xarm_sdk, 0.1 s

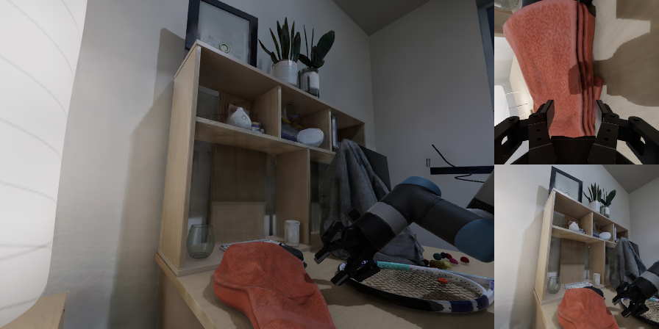R 719 -1 78, 62 45 -65, -53 -37 -76, 50. Camera 581 506 239, 60 -79 15, -80 -60 3
arm.set_servo_cartesian([718.9, -1.1, 78.5, -130.2, 0.2, -54.4])
arm.set_gripper_position(498)

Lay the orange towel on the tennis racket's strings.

arm.set_servo_cartesian([726.7, 3.1, 70.8, -130.1, 0.2, -54.3])
